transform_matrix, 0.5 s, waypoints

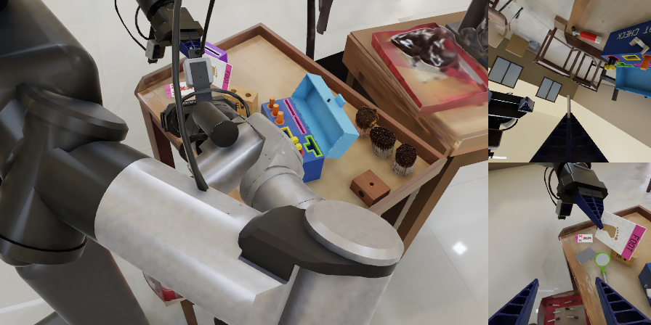R 265 -9 283, 25 89 -39, 94 -32 -11, 67. L 368 97 253, -8 -90 -43, 90 13 -43, 2. Camera -23 -537 853, 39 48 -79, 78 -63 0
right matrix: 0.223 0.942 0.250 0.265 0.338 -0.315 0.887 -0.009 0.914 -0.114 -0.388 0.283; gripper: 0.067
left matrix: -0.438 0.896 -0.077 0.368 0.418 0.127 -0.899 0.097 -0.796 -0.426 -0.430 0.253; gripper: 0.002

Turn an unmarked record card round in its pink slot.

right matrix: 0.771 0.549 0.323 0.288 -0.055 -0.447 0.893 0.005 0.635 -0.706 -0.314 0.297; gripper: 0.068
left matrix: -0.437 0.896 -0.078 0.367 0.418 0.126 -0.900 0.097 -0.796 -0.426 -0.430 0.252; gripper: 0.000
